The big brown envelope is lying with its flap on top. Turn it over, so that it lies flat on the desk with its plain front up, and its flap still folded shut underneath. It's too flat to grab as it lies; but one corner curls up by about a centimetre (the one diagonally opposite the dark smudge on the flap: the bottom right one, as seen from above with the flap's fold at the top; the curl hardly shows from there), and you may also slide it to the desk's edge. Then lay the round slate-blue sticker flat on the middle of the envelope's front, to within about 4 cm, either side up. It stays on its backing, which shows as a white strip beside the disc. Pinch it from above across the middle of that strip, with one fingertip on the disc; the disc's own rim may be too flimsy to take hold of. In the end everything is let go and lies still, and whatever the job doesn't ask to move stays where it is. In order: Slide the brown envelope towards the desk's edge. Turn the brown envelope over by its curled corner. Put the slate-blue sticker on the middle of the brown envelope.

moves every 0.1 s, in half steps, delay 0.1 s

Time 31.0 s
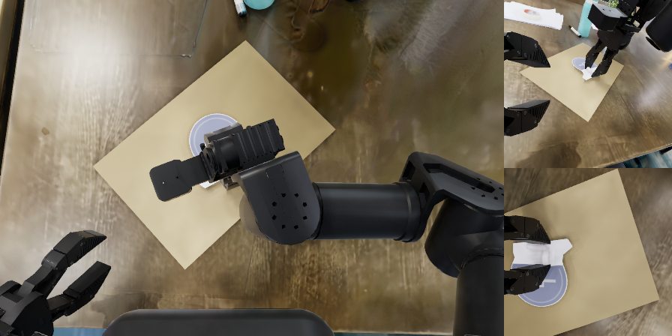C577 R494710299490599511462486591034e576654264 L451685261547564561500569427055e414630142

hold
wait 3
R500498500500500500527
R500496500500500500527
R500486500500500500524
R500480500500500500510e502468528
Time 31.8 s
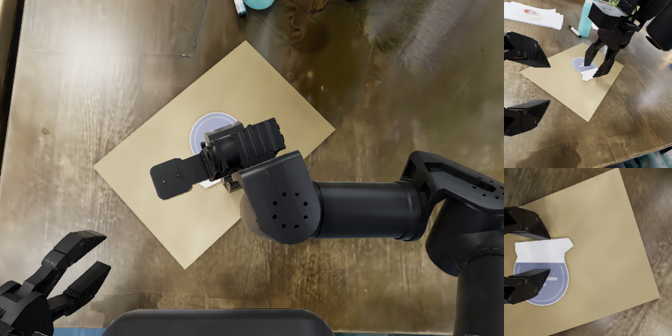C577 R494710299490599511462486591050e576653264 L451685261547564561500569427055e414630142

R498458499e502450541
R501436503
R498428504
R498430504
R496450503e497446534
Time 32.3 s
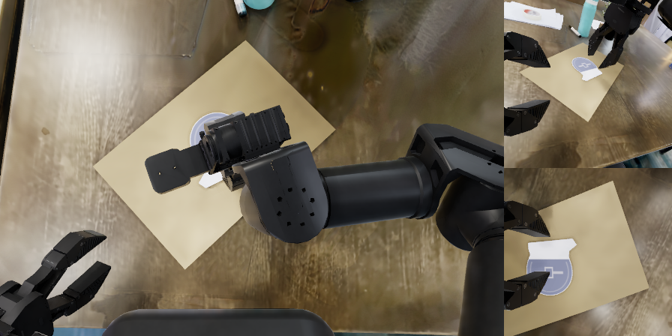C577 R495697299490599510463487592059e576643272 L451685261547564561500569427055e414630142

R496468500e499450529
R500482500
R500494500
R501502498
hold
